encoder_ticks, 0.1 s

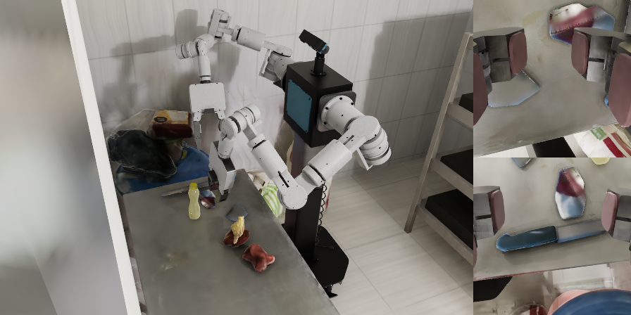R joints 19 62 -3 -81 121 68 -31, 478 -50 211, 10 55 -83, 99 -16 1, 101. L joints -148 -82 128 -98 -64 113 -70, 529 162 111, 2 -36 -93, 5 -93 36, 52. Camera 909 1477 1232, -28 -78 -56, -94 34 0
2263,2753,2009,1121,3428,2819,1698,101,364,1114,3506,937,1321,3338,1254,52

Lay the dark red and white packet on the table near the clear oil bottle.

done
